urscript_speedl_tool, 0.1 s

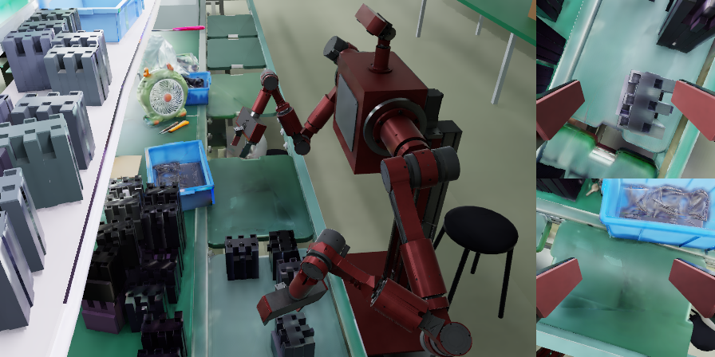R -115 958 1610, -43 88 -18, -38 0 93, 92. L 34 986 823, -22 91 35, 88 4 47, 91. Camera 1171, 0 56 83, 100 0 0

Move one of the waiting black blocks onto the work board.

speedl(in_tool([-0.092, 0.204, -0.048, 0.07, 0.08, -0.12]), a=5) # right
rq_move(0) # right
speedl(in_tool([-0.094, 0.071, 0.005, -0.24, -0.29, 0.54]), a=5) # left
rq_move(2) # left
